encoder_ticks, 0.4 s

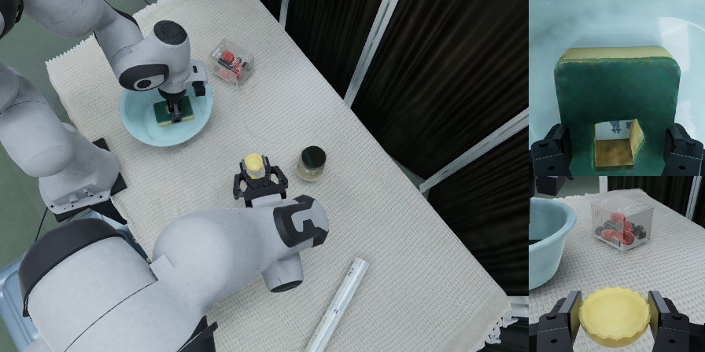R joints 15 7 -2 -156 112 117 152, 389 9 134, 26 90 -35, 96 -28 0, 44. L joints 8 1 2 -167 11 156 -31, 277 305 32, -20 4 -98, -24 -97 1, 54. Camera 255 -270 1039, 15 25 -96, 87 -49 1
2213,2131,2023,276,3319,3384,3778,44,2140,2055,2075,145,2176,3827,1692,54

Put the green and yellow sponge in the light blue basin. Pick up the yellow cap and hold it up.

2213,2129,2021,276,3316,3381,3780,4,2144,2059,2074,148,2185,3828,1686,14
